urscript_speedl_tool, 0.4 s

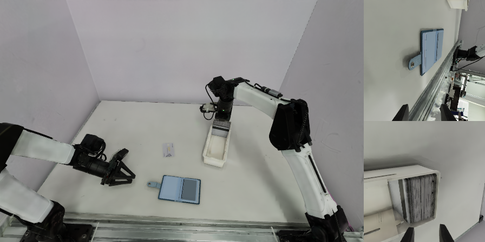R 209 550 679, 14 90 41, 27 -43 86, 24. L -183 598 369, 88 47 -6, 46 -88 -6, 34. Camera 664, 1 65 76, 100 -2 0

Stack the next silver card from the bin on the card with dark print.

speedl(in_tool([0.000, 0.000, 0.000, 0.00, -0.01, 0.00]), a=5) # right
rq_move(190) # right
speedl(in_tool([0.000, 0.002, -0.001, 0.00, 0.00, 0.01]), a=5) # left
rq_move(164) # left
